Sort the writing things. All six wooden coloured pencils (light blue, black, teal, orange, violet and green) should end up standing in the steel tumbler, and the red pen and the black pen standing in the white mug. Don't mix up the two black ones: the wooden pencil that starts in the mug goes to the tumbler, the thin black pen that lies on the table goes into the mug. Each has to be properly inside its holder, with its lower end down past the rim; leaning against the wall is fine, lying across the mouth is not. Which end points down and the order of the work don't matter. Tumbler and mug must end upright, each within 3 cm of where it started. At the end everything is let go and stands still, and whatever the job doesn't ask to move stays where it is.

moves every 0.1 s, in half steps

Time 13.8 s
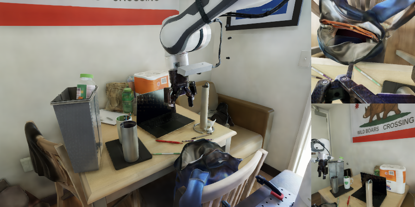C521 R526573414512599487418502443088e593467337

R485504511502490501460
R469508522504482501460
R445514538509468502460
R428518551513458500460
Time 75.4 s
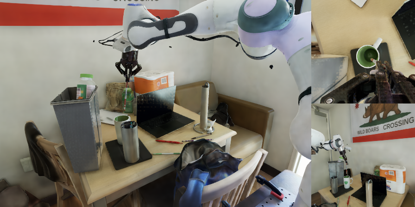C521 R462552473479594528597515521007e575498387

R505496494
R503496495
R503496497
hold
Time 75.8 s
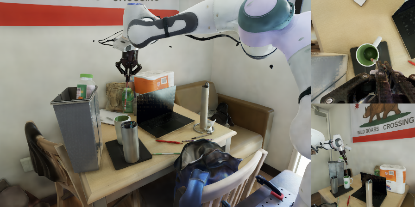C521 R462552472479594528596515522007e575497387

hold
hold
hold
hold
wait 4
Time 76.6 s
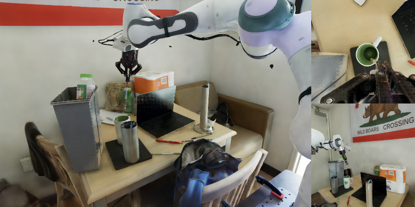C521 R462552472479594528596515522007e575497386

hold
hold
hold
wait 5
R498496480499508498493
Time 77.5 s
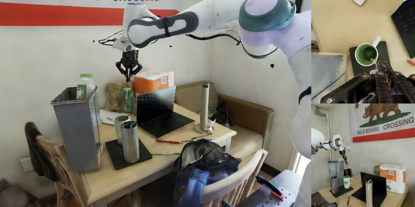C521 R462552472480594528596514522007e575497386

R501492460501516498493
R503486434503526495493
R508480416503532491493
R512476407505536488493
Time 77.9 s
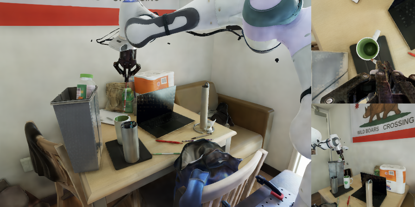C521 R462550464484594530598513511007e576492382

R515474404507536488493
R517474403507538488493
R520476406507538488493
R518478409507538488493
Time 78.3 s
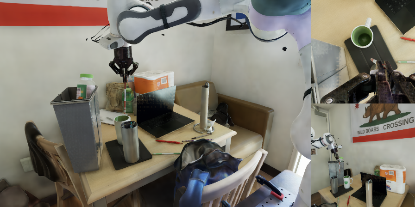C521 R463547449495594533600508494007e575486374

R517478409507538488493
R515492412505538490493
R512504415505536490493
R510530436504528493493
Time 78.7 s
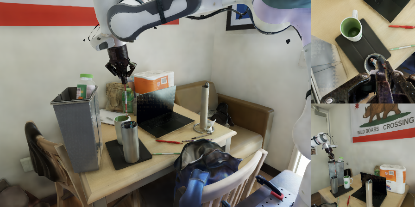C521 R465546436506593535597503477007e574482368

R508550456505520494493
R504568478503514497493
R500578494504508499493
R492584502
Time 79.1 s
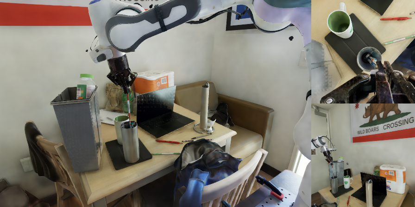C521 R468556431512593534595499469007e573482366

R483588507
R479592506505498503493
R475594506504498505493e479522521
R470596505504498505493e475526522
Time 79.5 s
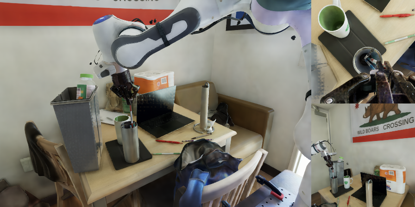C521 R470570432513593534595499468007e572483368

R470590503504496505493
R469566501506496505493
R467558502506496505493
R467548502506496505493
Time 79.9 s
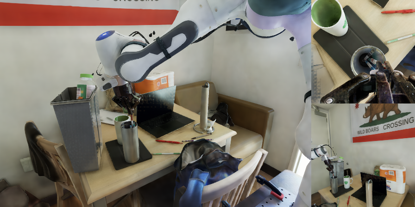C521 R470580432513593534595499468007e571485370

R467544502504496505493
R467542502504496505493
R467536502504496505493
R467530502504496505493
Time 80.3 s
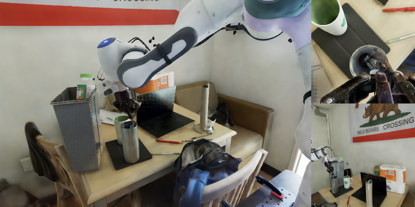C521 R470586432513593534595499468007e570487372

R465528500504496505493
R465526500506496505493
R466526500506496505493
R466526500504496505493
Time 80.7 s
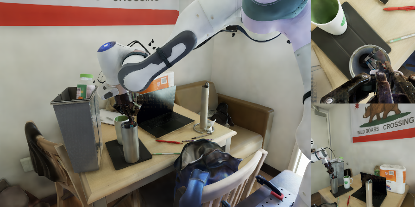C521 R470588432513593534595499468007e570487373

R466520500504496505517
R466516500504496505517
R466512500504496505517
R466510500506496505508
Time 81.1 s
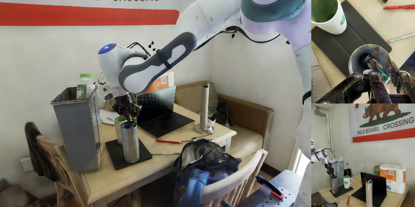C521 R470590432512593534595499468025e569488373

R466508500506496505500
R466508500506496505500
R470508499
R480506502
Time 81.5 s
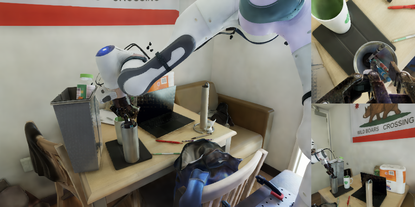C521 R467591431511593536595501470025e568489373

R487502506
R493498506
R497496505
R499496502
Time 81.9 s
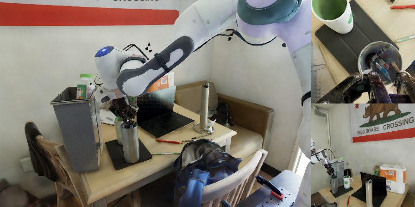C521 R466591432510593537595502470025e567490374

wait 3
R503500497
R503500497
R503500497
R504500499
R504500499
R504500499
R504500499
R504500499
R504500499
R504500499
R504500499
R504500499
R504474499
R506448500
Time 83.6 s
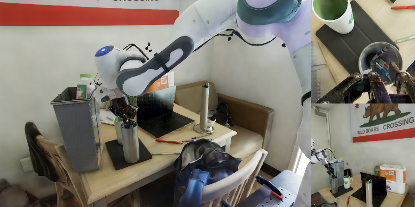C521 R466590432510593537595502470025e568489374

R526438511499512498500
R547436523499524498500
R565464535499532498500
R575496540499538498500
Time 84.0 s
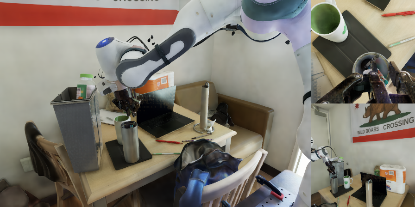C521 R471584436515592536592500462025e569487372

R579524541501542498506
R579540539501544498506
R577546535502544499505
R574548532500544500500
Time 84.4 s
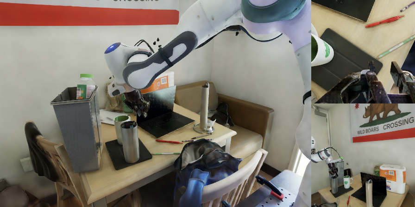C521 R483589443524591534583499445031e571488374

R573548534500544500500
R573548534500544500500
R571548535502544499500
R571548535502544499500
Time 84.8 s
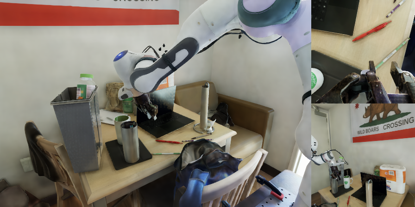C521 R495596449532590530571498430031e571490377

R569548536502544499500
R567546536500544500500
R568546538500544500500
R564546539500544500500
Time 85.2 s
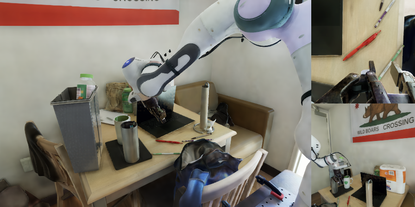C521 R507603455539589524556498417031e572492380

R563548542502544499500e495530526
R563548542502546499500e494532529
R560550540502544499500
R558552539502544499500
